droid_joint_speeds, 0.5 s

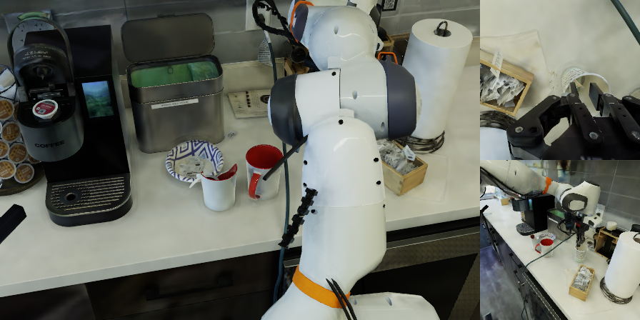R joints -2 36 -19 -77 19 111 10, 702 -178 160, 3 11 -99, 59 80 11, 25. Camera -376 210 974, 74 -11 -66, -15 -99 0

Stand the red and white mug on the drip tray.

[0.00, -0.02, 0.00, -0.02, -0.01, 0.00, 0.00, 0.61]
